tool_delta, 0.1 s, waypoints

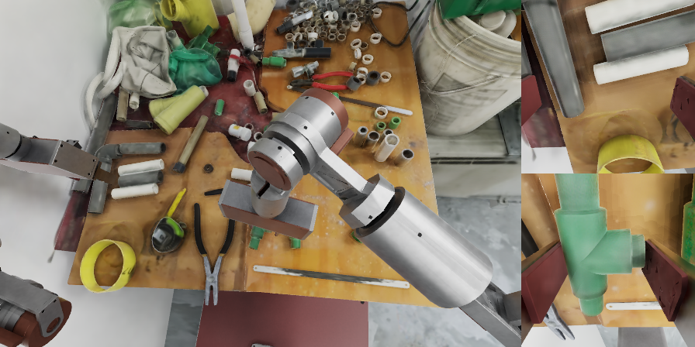R -73 547 84, -17 98 -6, 95 14 -28, 49. L -451 483 193, 2 100 3, 99 -1 -16, 84. Camera 589, -14 93 35, 99 15 0

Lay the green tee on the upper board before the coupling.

R499503511500500500493 L500500500
